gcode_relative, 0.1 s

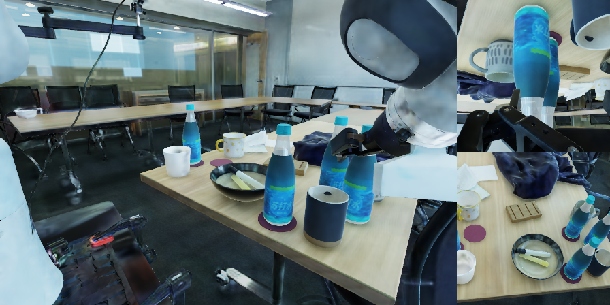R 560 -211 177, 58 54 -61, -68 74 0, 90. Camera 91 -380 325, 60 74 -30, 78 -62 0

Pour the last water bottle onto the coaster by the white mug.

G91 G1 X2.5 Y-1.7 Z-4.7 A0.5 B-0.3 C-0.4 S90.2
